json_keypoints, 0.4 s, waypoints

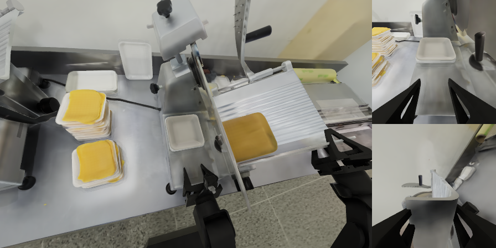R 526 -305 312, 100 -2 -1, -2 -46 -89, 62. L 528 16 131, 93 4 -37, 4 -100 0, 57. Camera 470 137 580, 44 -25 -86, -20 -96 18
{"right": {"points": [405.7, -303.0, 313.3, 526.5, -286.3, 348.3, 524.9, -324.3, 275.3]}, "left": {"points": [416.2, 11.5, 175.5, 529.2, -22.5, 131.2, 526.1, 54.2, 131.0]}}

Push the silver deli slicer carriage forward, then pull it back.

{"right": {"points": [444.6, -302.4, 314.2, 564.8, -285.0, 345.9, 564.3, -319.8, 280.6]}, "left": {"points": [416.6, 11.8, 175.4, 529.4, -22.7, 130.8, 526.3, 54.7, 130.4]}}
